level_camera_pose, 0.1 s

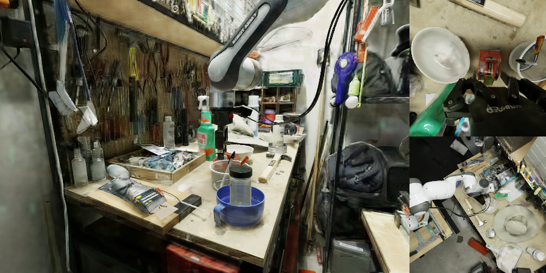R 59 204 692, 1 100 -1, -22 -1 -98, 71. Camera 260, 0 19 98, 100 2 0
R515551423501600499478499402071

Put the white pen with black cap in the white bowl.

R515537422500600500458500409071
